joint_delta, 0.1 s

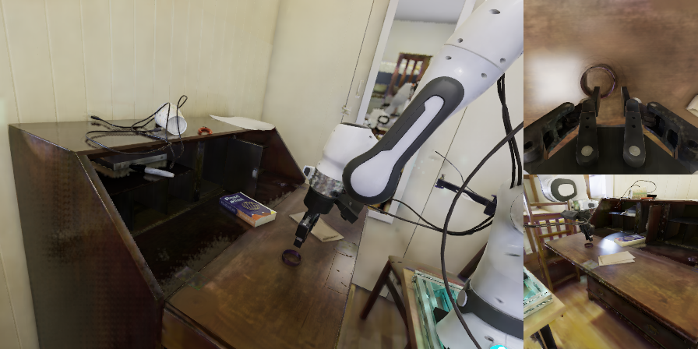R joints -4 -2 -3 -160 2 169 -4, 422 -55 42, 17 -1 -99, -9 -100 0, 31. Camera 341 583 428, 32 -89 -32, -91 -39 17

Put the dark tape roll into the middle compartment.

R497504498503495503497501
